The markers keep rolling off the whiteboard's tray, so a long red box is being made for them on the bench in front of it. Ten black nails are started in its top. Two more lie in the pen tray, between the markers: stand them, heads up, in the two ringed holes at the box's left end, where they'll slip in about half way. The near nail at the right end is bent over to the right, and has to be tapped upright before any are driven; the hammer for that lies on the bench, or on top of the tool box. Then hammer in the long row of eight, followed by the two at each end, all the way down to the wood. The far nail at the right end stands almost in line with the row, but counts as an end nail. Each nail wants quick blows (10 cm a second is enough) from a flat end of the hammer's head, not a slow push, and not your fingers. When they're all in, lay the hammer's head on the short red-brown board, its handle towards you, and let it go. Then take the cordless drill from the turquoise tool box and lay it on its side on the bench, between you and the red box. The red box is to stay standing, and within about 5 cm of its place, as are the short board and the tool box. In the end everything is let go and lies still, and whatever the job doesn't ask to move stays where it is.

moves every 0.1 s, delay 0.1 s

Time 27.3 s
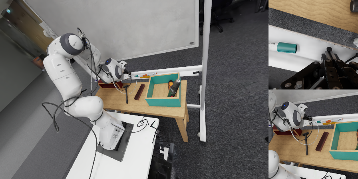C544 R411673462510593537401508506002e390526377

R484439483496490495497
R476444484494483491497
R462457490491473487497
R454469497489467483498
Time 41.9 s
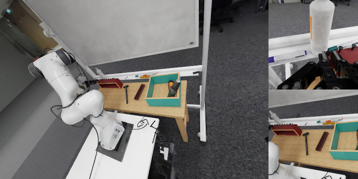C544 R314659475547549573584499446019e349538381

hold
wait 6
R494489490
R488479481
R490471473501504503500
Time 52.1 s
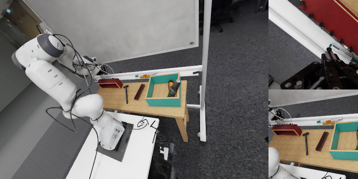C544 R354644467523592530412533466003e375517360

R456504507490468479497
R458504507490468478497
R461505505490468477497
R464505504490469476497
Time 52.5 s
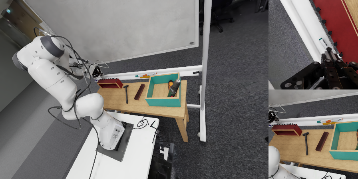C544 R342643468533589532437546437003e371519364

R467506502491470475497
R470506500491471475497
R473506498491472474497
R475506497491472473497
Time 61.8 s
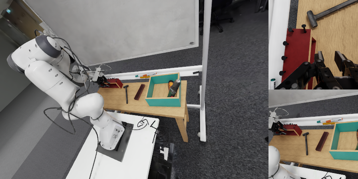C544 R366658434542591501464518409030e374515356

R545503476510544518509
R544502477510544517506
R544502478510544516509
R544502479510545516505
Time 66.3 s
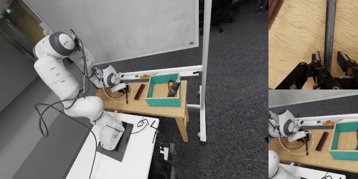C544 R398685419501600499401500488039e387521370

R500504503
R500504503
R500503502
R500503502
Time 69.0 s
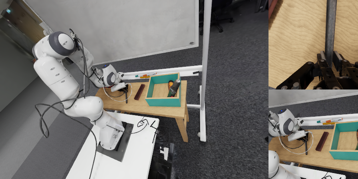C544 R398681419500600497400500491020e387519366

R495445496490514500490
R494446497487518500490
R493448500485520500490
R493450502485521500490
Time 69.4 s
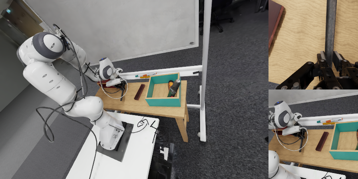C544 R396668417498599486400499509020e385514354

R492453503484521500490
R492459504486518500490
R492465504488516501490
R493476504492510501490
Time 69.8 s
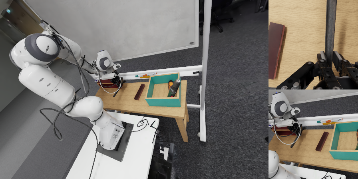C544 R395657417494596473404502528020e384513349

R494484504495506501490
R495489503497503501490
R495492502
R495492502
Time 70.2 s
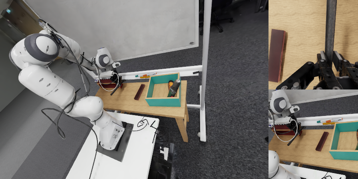C544 R395655417493595471406504533020e384513349

R495492503
R496493503
R497495503
R499497501
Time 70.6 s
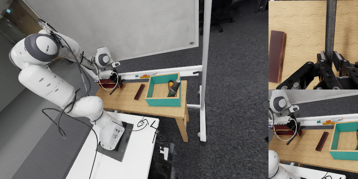C544 R394653418492595469406503533020e384513349

hold
hold
hold
hold
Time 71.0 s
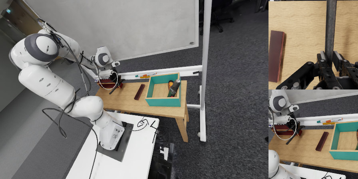C544 R394653418492595469406503533020e383513349

hold
R472501510
R445502520
R448502519
R464503514
R502505501
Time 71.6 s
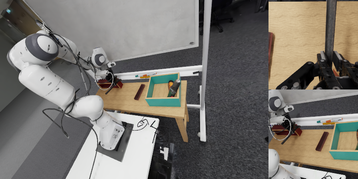C544 R380652422492595470406503533020e382513349

R532506492
R540505489
R541504488
R533503488500497500490
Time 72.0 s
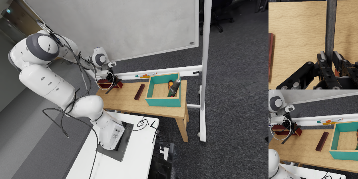C544 R388652421490595470407502536020e382513350

R526503488500496499490
R518502490500496499490
R512502492500496499490
R509501494500496499490
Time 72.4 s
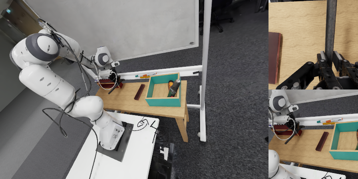C544 R392653419490595469407502537020e384513350

R508501494501495499490
R508501494501495499490
R508501494501496499490
R507500496501497499490
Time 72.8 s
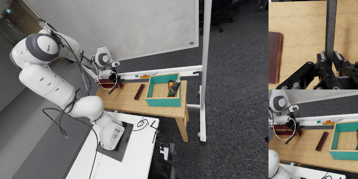C544 R393653418491595469406503535020e384513350

R505500498
R503499500
hold
hold
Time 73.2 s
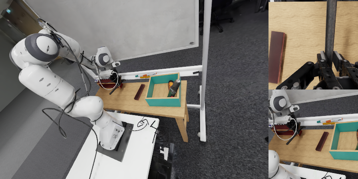C544 R394653418492595469406503533020e384513349

hold
hold
hold
hold
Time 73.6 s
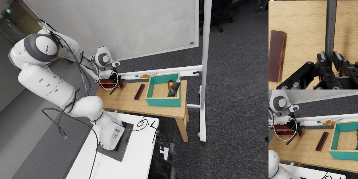C544 R394653418492595470406503533020e383512348

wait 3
R470501511
R440501522
R442501521
R456502517
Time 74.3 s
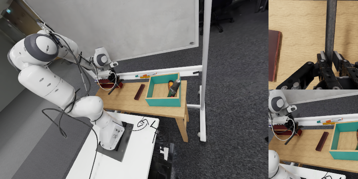C544 R385652420494595471405503531020e382513349

R496503505498503501490
R529504495498504502490
R538503492498504502490
R537503490498502502490
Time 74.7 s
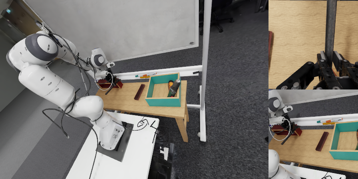C544 R386652421493595471406503533020e382513349

R527502490
R519501491
R510501494
R505500496
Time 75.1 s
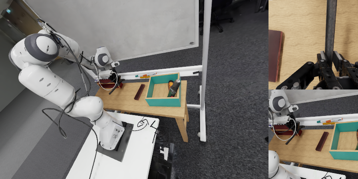C544 R393653419492595470406503534020e383513349

R502499497
R502499498
R502499498
R502499498
hold
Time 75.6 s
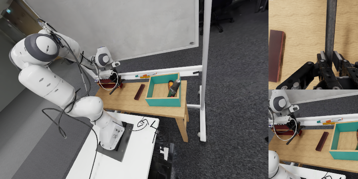C544 R394653418492595470406502533020e384513349

R499499498
R498499499
R497499499
R498499500
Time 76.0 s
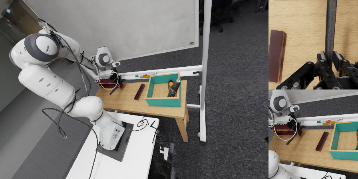C544 R394653418492595469406502533020e384513349

hold
hold
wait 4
R492488508498495492490
R484477514496490485490
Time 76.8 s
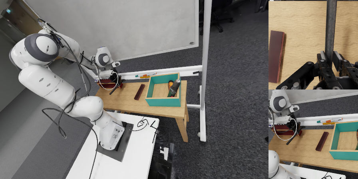C544 R394653418493595468405504532020e383513349

R473465523495485477490
R465458529494482473490
R463456531494481471490
R464457532494480470490
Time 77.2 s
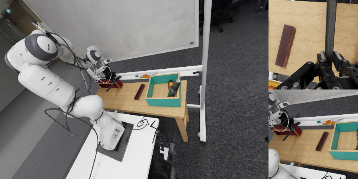C544 R386640423523591464405529512020e379513349

R469466531494481470490
R471475532495482470490
R475487530497483469490
R477496528499484469490
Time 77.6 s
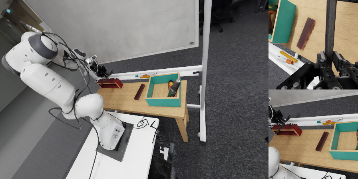C544 R379627430558576470419558492020e374514353

R480506524502484469490
R483512520504484469490
R487521516507485470490
R490527512509485470490
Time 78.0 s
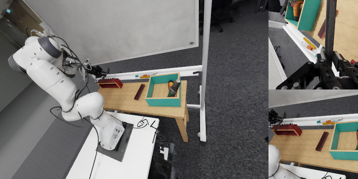C544 R375625436583553485445582484020e367519363

R492532509511484470490
R494536507512484469490
R495538504512484470490
R496538502512484470490
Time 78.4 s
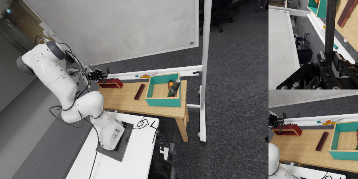C544 R374631439597525505476597490020e359527373

R497535501510486475490
R498531500508488478490
R498523499504493486490
R498517499502496493490
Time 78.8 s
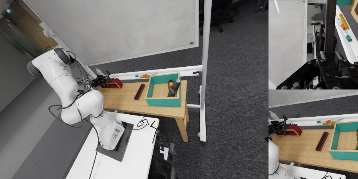C544 R374638439598500520500600500020e351536381

R497512500
R498509500
R498508498
R499509497
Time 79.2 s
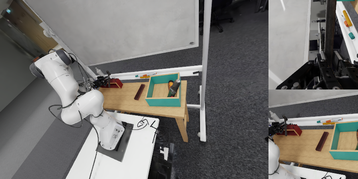C544 R374638440598498521502600502020e349539383

R499510496
R499509496
R499507497
R499504499
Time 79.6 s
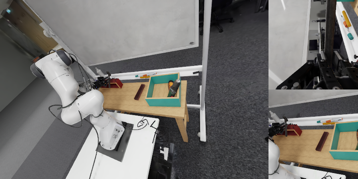C544 R374640439598497521503600500020e349540383

hold
hold
hold
hold
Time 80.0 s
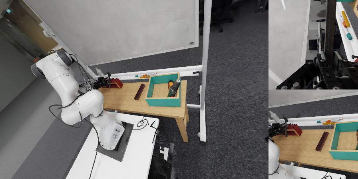C544 R373641440598497521503600500020e348541383

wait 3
R509500495500501500490
R517499492
R523499489500502500490
R526499487
R521538490
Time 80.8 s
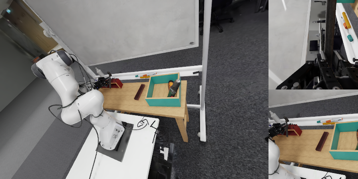C544 R377641438598496520504600500020e349542385

R515577493
R509572495
R506554497
R497492502
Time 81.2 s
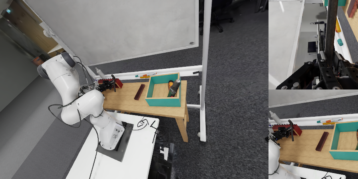C544 R381655436598495519504600502020e348546388

R490444505497500502490
R480445509496499503490
R472452508496498502490
R480508501496499502490
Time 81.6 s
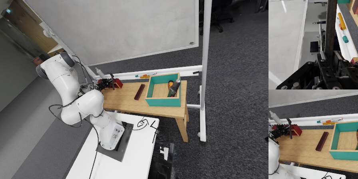C544 R376644440598497520503600503019e347546387

R490563496496499500490
R498568495496500499490
R503555497
R498493501
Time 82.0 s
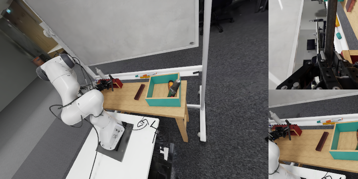C544 R373655439598497521503600502020e345548387

R490444504
R480443508497499502490
R472450508498499502490
R479504502
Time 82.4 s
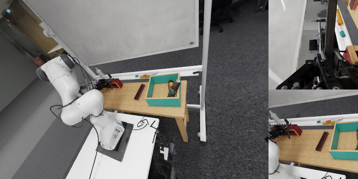C544 R369646443598498521502600502019e343549387

R488556497
R497561495497500498490
R502548496499501497490
R497487500
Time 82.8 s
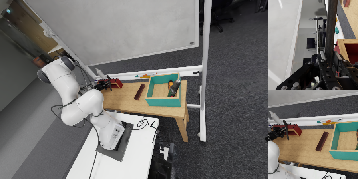C544 R366656442597496522504600502020e341551387

R490441503497500501480
R480441506496499503480
R472449507497499502481
R480503501497499501481
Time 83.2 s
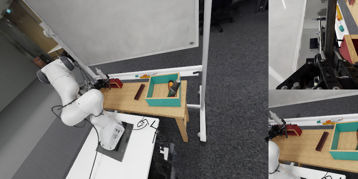C544 R362646446597497523502600502019e339552387

R490556496497499499481
R498561495497500498490
R503548496
R497487501
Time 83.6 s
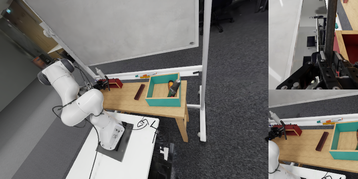C544 R359656445597496524504600502021e337554386

R489441504497500502479
R480441507496499503480
R472449508497499502481
R480504502497499501481
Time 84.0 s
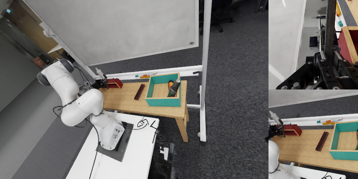C544 R354646449597498524502600502019e336555386

R490557497498500499481
R498562495498500498490
R502548497
R496487501
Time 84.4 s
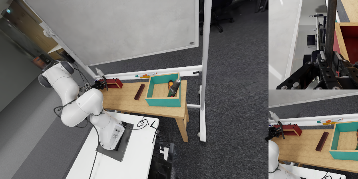C544 R352656447597496525504600503021e334557386

R488440504497500501480
R479441508496499503480
R472449509496499502481
R480504503497499501481
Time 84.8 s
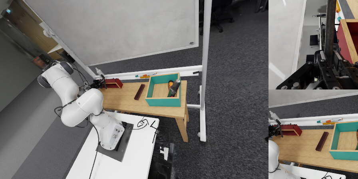C544 R347646451597497525502600502019e333558385

R490557498497500499481
R498562496497500498490
R502549498
R496487502
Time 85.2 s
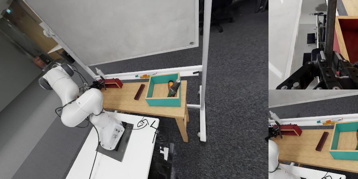C544 R345656450596496526504600502021e330561385

R488441505497500502479
R478441509496499503480
R471450510497499502481
R479504504498499501481
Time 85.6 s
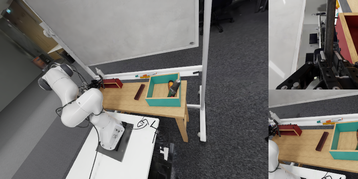C544 R340645453596498526502600502019e329562384

R490558499498499499481
R499562497498500498490
R502549499
R496485503
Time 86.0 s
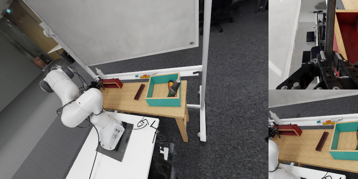C544 R338657452596496527504600502021e327565384

R488438507497500501479
R479439510496500502480
R472449511496499502481
R480504506497499500481
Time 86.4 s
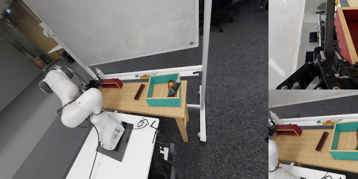C544 R333646456596498527502600501019e326566383

R490557502498499499481
R499562499498500497490
R502548500
R499490502
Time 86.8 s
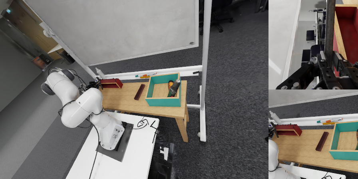C544 R331657455596495528504600502021e324570382

R495450504498500502479
R490442504497500503479
R486441502496499502481
R484445498497499501481
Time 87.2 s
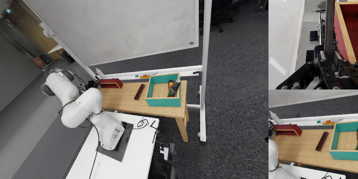C544 R328647458596497528502600502019e323569381

R484450495497499499481
R486458494497499498490
R488463495497499498490
R494472497
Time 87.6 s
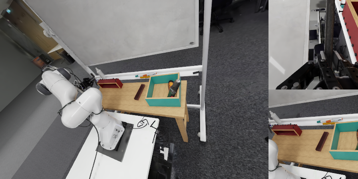C544 R322637457596498529501600501019e324563379

R498479498
R501483499
R502485499
R502485499
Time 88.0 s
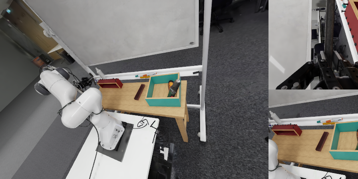C544 R321635457596498529502600501019e323562378

R501487499
R501490499
R501494499
R501497499
